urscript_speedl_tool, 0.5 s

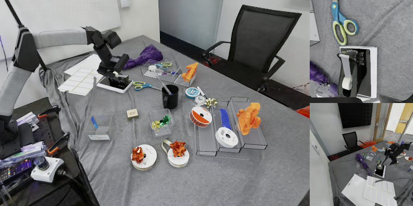R -273 490 808, 14 95 29, -46 33 -83, 69. Camera 623, -4 67 74, 100 6 0

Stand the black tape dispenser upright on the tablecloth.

speedl(in_tool([-0.023, -0.039, 0.015, 0.02, 0.03, 0.07]), a=5)
rq_move(0)
